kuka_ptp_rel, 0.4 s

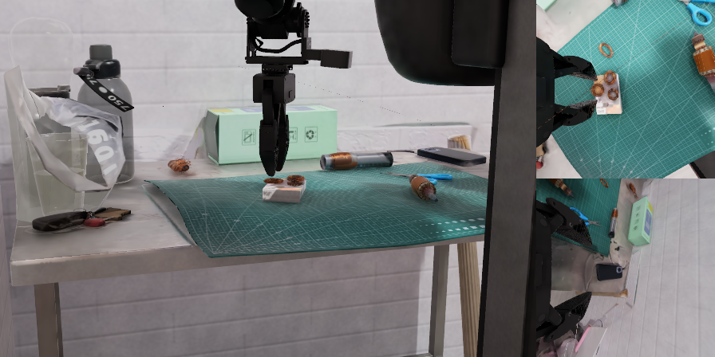R joints 20 -7 -29 -154 18 71 59, 369 -343 179, 78 20 -59, 24 -97 0, 92. L joints -98 49 -126 -132 10 49 -50, 326 175 47, -1 0 -100, -85 53 1, 42. Camera -821 527 292, 94 -28 -22, -28 -96 0

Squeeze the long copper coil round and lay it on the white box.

L: PTP_REL {A1 10.78, A2 -11.23, A3 20.47, A4 12.49, A5 17.26, A6 21.95, A7 4.77}
L: GRIP(61.1)
